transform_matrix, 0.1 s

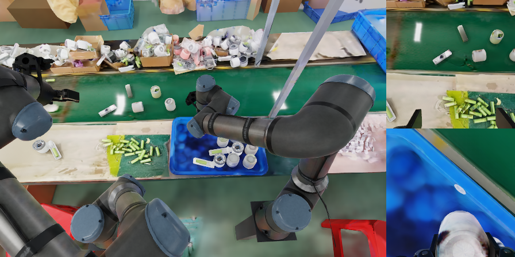R 469 -84 66, 0 0 -100, 64 -77 0, 56. L 370 413 426, 48 1 -88, 2 -100 0, 87. Camera -98 -22 975, 51 -1 -86, -5 -100 -2
right matrix: 0.771 0.637 -0.003 0.469 0.637 -0.771 0.003 -0.084 0.000 -0.004 -1.000 0.066; gripper: 0.056
left matrix: 0.876 0.016 0.483 0.370 0.013 -1.000 0.011 0.413 0.483 -0.003 -0.876 0.426; gripper: 0.087

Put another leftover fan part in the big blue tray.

right matrix: 0.771 0.636 -0.005 0.468 0.636 -0.771 0.001 -0.085 -0.003 -0.004 -1.000 0.059; gripper: 0.039
left gripper: 0.088
